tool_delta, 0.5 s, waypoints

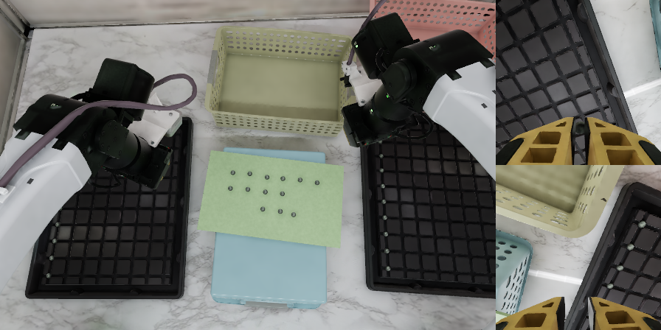R 200 574 249, 0 100 10, 95 -3 31, 18. L -173 570 188, 4 99 15, 91 2 -42, 7. Camera 694, -1 95 32, 100 1 0

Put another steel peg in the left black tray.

R469450470502498485501 L499431492500506489495
